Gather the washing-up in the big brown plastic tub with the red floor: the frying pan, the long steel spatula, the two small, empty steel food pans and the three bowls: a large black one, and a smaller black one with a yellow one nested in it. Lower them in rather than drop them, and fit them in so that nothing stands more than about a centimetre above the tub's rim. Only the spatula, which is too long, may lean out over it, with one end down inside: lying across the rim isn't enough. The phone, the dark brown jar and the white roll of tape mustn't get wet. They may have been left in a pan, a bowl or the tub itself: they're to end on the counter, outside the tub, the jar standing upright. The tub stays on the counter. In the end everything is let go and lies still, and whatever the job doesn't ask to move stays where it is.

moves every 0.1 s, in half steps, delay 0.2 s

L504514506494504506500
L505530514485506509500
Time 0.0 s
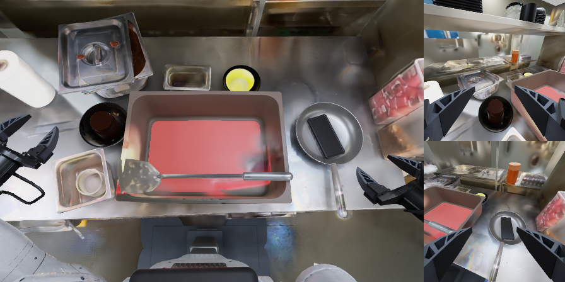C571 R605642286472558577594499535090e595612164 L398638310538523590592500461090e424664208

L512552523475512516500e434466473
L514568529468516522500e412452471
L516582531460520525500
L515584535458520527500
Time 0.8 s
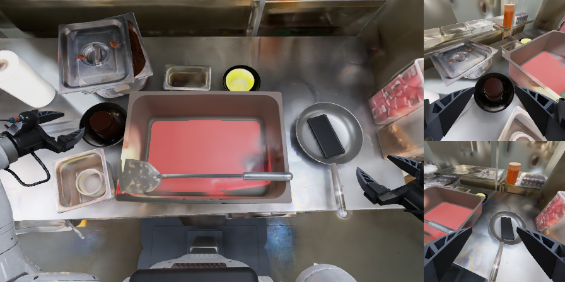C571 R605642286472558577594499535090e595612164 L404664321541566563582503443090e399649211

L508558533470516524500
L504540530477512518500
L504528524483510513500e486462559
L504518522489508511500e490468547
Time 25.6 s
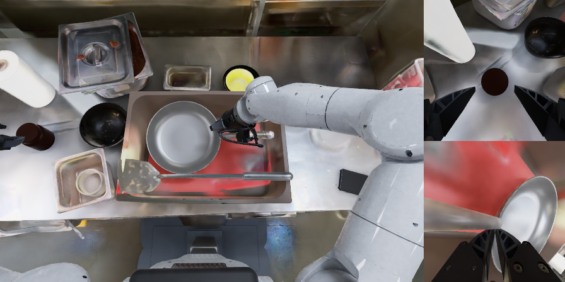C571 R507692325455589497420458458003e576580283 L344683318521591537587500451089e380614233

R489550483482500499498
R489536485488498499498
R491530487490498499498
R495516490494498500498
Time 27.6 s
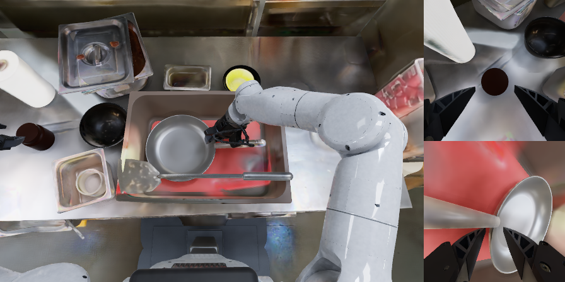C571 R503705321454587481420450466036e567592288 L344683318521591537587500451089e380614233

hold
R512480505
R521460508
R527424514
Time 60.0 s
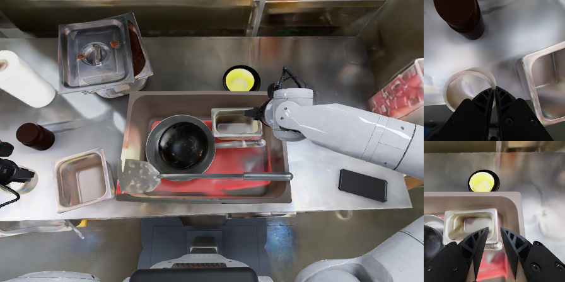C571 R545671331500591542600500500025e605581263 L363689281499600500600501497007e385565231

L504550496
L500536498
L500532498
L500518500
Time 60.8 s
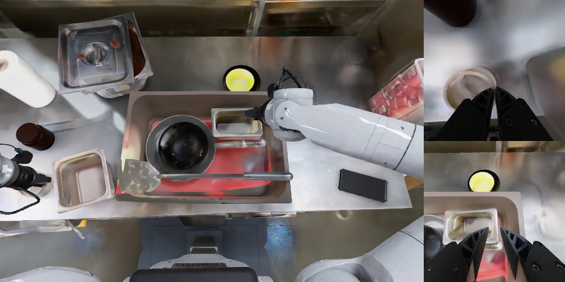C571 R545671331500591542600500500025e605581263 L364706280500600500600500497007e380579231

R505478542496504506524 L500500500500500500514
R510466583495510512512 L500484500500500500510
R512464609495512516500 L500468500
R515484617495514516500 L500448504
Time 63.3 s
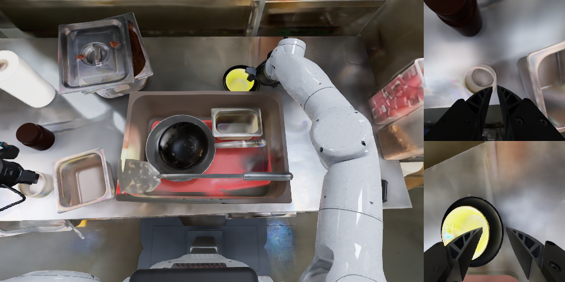C571 R548701379485594532596521483048e568610288 L364692280500600500600500497019e384567231

R502506502
hold
hold
hold
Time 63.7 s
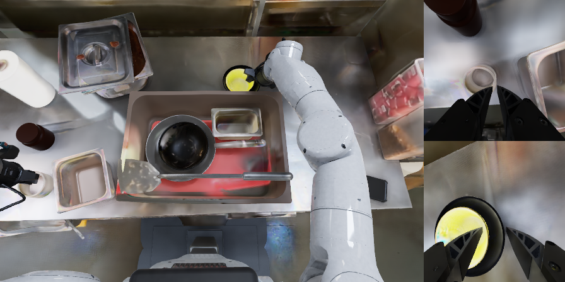C571 R548704380486594532596521483048e563614288 L364692280500600500600500497019e384567231

hold
R500500500500500500460
R500500500500500500460
R500500500500500500468
R500500500500500500488
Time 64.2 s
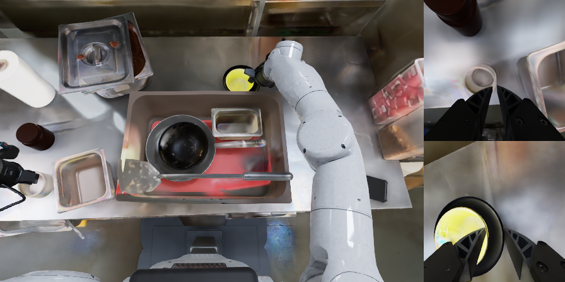C571 R548704380486594532596521483023e563614288 L364692280500600500600500497019e384567231

R500500500500500500489
R500500500500500500489
R500500500500500500490
R490480501502502500490
R480462502506502500490
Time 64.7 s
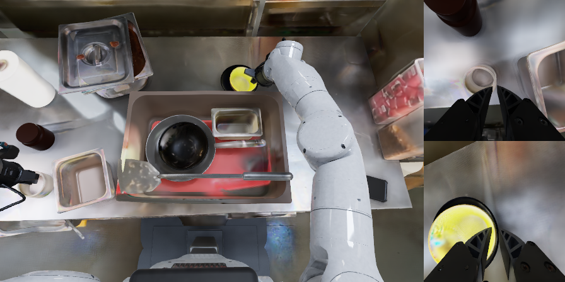C571 R548704380486594532596521483012e564613288 L364692280500600500600500497019e384567231

R464432505510500503490
R454412505510500503492
R439386509514500505492
R435378511516502503492
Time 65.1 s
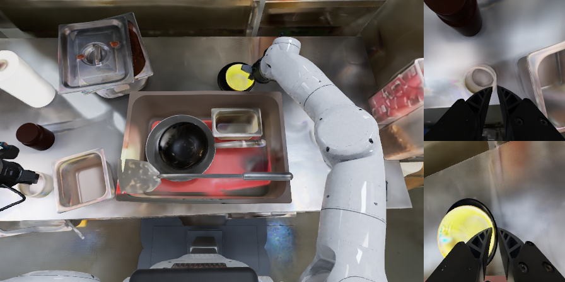C571 R543695381487592537596521482009e570605288 L364692280500600500600500497019e384567231

R434380497514498503492
R433386485510494503492
R437404453502488500492
R435416429496482500492e536466481
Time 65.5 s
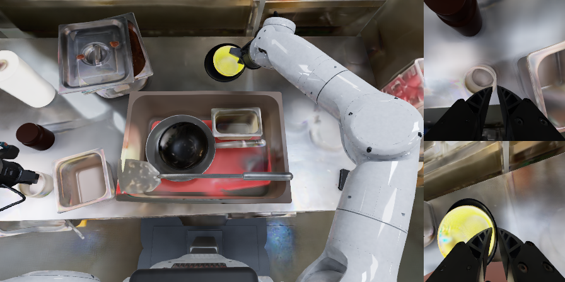C571 R530672381486588545596523484009e575592286 L364692280500600500600500497019e384567231

R439428407492478499492e538476479
R437430399490474501492
R436448391490476501492
R436462389492478501492
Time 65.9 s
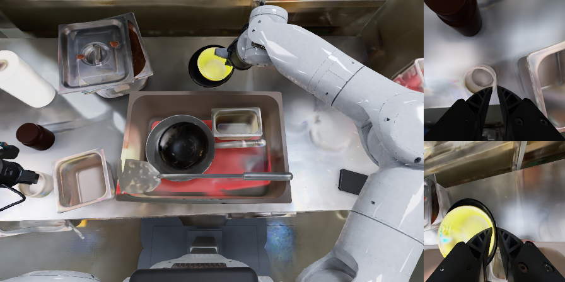C571 R518657364482591538598521496009e581584282 L364692280500600500600500497019e384567231

R439494383492482505492
R440518385493486508492e529526490
R450550390495490510492e531548494
R449566398497496514492
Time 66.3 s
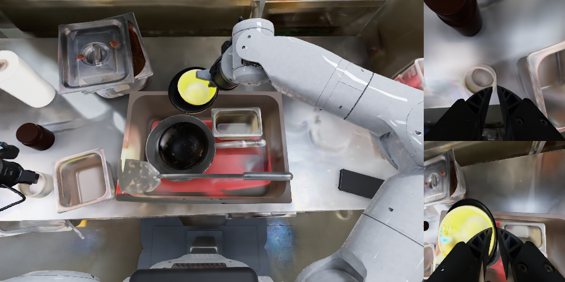C571 R505653341475592529597523508009e585580279 L364692280500600500600500497019e384567231

R461568411497498512492
R466562421497496510492
R478546444497498508492
R485532461498500506492e506534500
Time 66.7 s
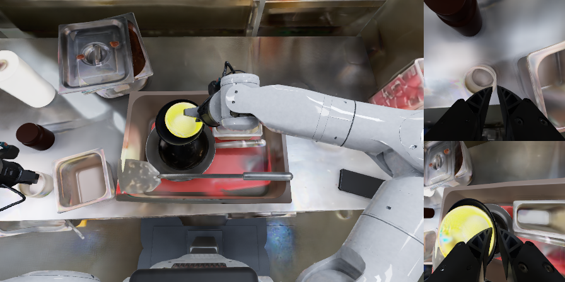C571 R496666322467591527594531511009e589589279 L364692280500600500600500497019e384567231

R493514483e506524498
R494500494
R498494504
R498496502
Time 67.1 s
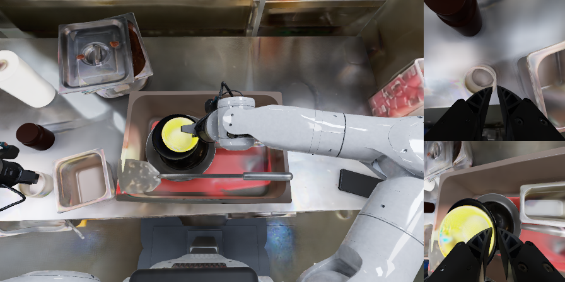C571 R493672315465590525593534511009e590594279 L364692280500600500600500497019e384567231

R500496502
R500496502
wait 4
R500514502500498502492
R500530502500498506492
R506556498
R508570499496500502492
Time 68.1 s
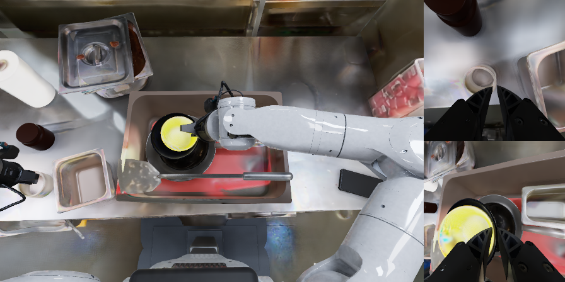C571 R492673315462589526593536512009e590595279 L364692280500600500600500497019e384567231

R504572498
R502570498
R500554498
R502542496
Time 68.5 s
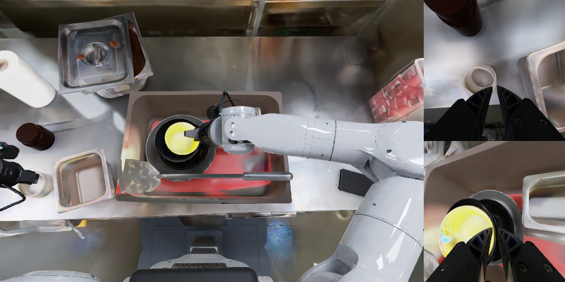C571 R493685316460588525592538512009e590601279 L364692280500600500600500497019e384567231

R502530498
R502528498
R500518500
R500508498
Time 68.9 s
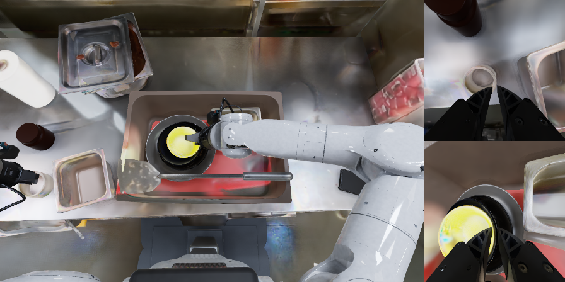C571 R493693316461589524592538512009e589604280 L364692280500600500600500497019e384567231

hold
hold
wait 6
R500502500500500500514
R500500500500500500511
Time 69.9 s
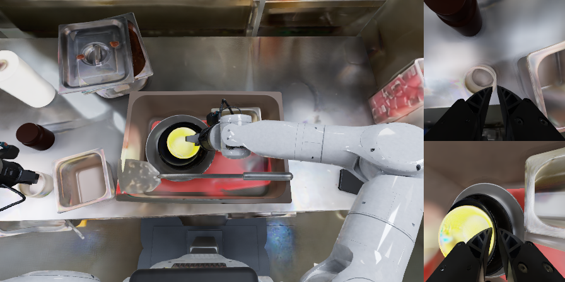C571 R493694315461589524592538511009e588605280 L364692280500600500600500497019e384567231

R500500500500500500507
hold
hold
hold
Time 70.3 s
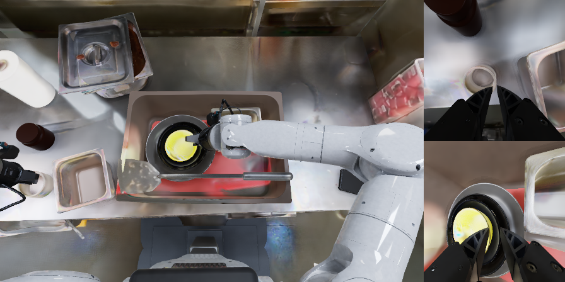C571 R493695315461589524592538511020e588605280 L364692280500600500600500497019e384567231

R508480495
R517462489
R523430488
R527408484
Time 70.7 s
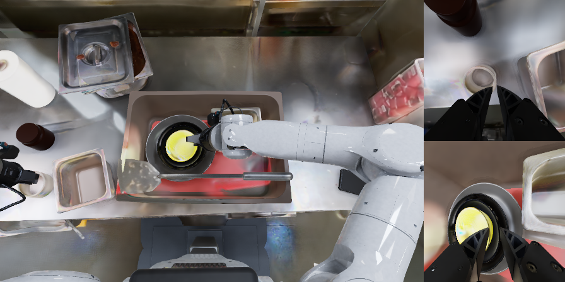C571 R495692314461589524592537511020e590603279 L364692280500600500600500497019e384567231

R521410488502496500500
R515424489502492498500
R513448485502482494500
R511466481503472490500
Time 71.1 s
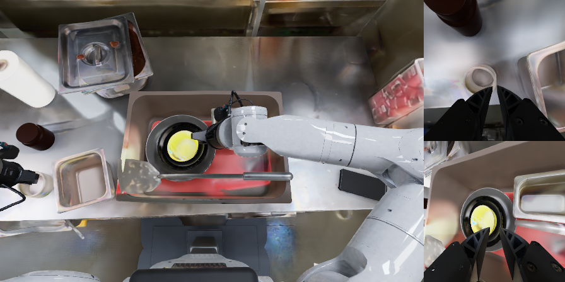C571 R499676311461589523592537513020e596596274 L364692280500600500600500497019e384567231

R514484475503464486500
R512490473505460484500
R512494471503458484500
R512494469501456484500
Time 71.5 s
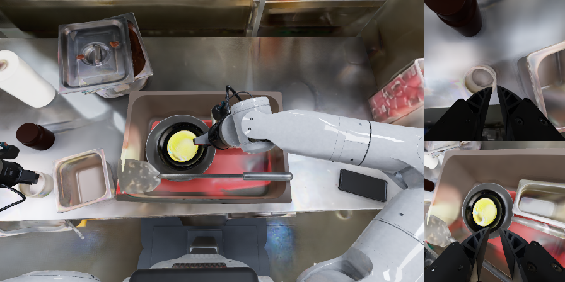C571 R502670307464592516589529534020e597591273 L364692280500600500600500497019e384567231

R512494471503456484500
R512494473503456484500
R512494469503456484500
R510492471503456484500
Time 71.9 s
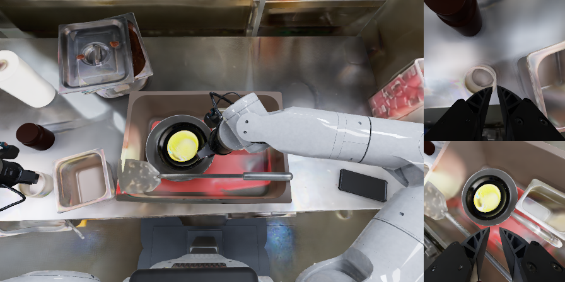C571 R505669300472596507576518563020e595588274 L364692280500600500600500497019e384567231

R510492469503456484500e477464510
R510492469503456484500e467436508
R516494469503456480500
R516496471503456480500
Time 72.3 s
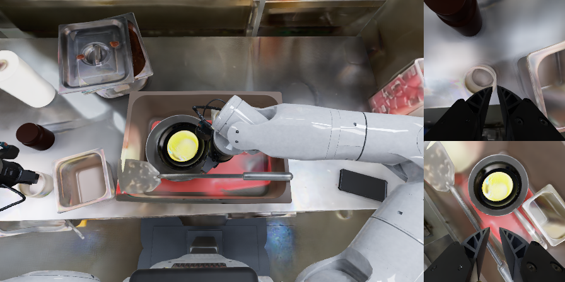C571 R507667293481598501553509584020e591583276 L364692280500600500600500497019e384567231

R518496471505456480500
R520496471505456482500
R516496473503464484500e457444489
R514496479501472486500e461456491
